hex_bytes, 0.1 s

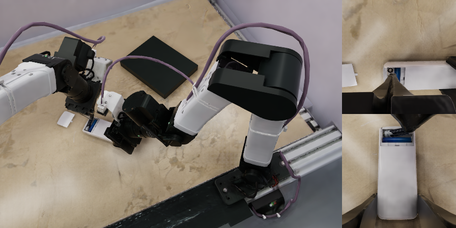R -156 710 365, -78 55 29, 34 -1 94, 54. L -238 685 416, 9 95 29, 95 0 -32, 0. Camera 731, -1 86 52, 100 1 0

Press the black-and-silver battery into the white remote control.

800800800800800800DDF7D07FF85A800800800FFF
